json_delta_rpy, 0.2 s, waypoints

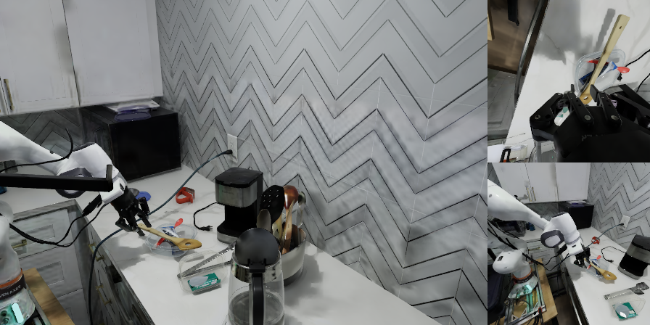R 399 -229 119, 37 -24 -90, 89 37 27, 39. Camera -102 -1275 769, 64 69 -35, 73 -68 -1

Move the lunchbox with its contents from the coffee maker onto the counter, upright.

{"arm": {"position": {"x": -0.8, "y": 0.5, "z": 1.6}, "rotation": {"roll": -0.7, "pitch": -0.6, "yaw": 0.2}}}
